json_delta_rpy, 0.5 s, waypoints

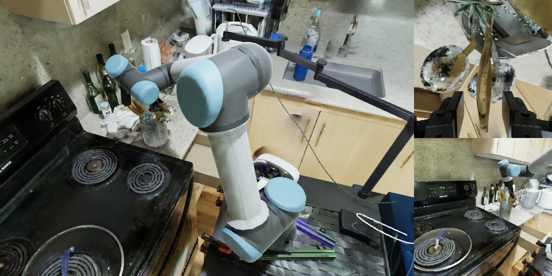R 322 531 410, 48 -21 -85, 82 46 34, 30. Camera -482 92 1109, 68 20 -71, 28 -96 0

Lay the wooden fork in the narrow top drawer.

{"arm": {"position": {"x": -1.3, "y": 6.9, "z": -6.4}, "rotation": {"roll": -2.6, "pitch": -1.9, "yaw": -0.5}, "grip": 0.35}}
